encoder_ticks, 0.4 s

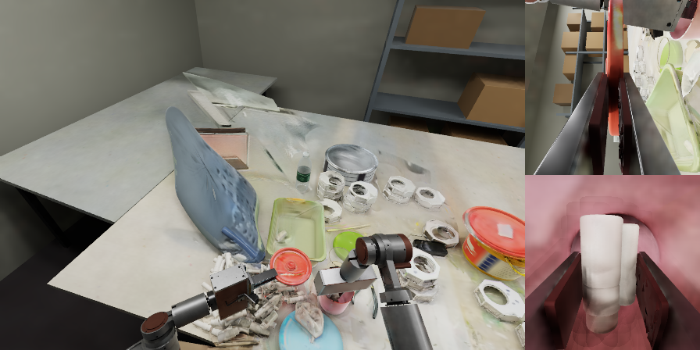R joints 116 -95 -95 -85 -1 103 -3, 448 -232 52, 15 3 -99, 15 -99 0, 29. L joints -86 -82 143 -93 61 -13 27, 419 -29 208, 43 -90 -1, -1 1 -100, 5. Torso joints 112. Base. Camera 57 -1 838, 78 0 -62, 1 -100 1
3369,972,970,1078,2032,3216,2017,29,1067,1120,3671,995,2745,1899,2357,5,112,0,0,2048

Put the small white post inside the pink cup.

3366,974,970,1097,2033,3200,2018,44,1067,1120,3671,995,2745,1899,2357,0,112,0,0,2048
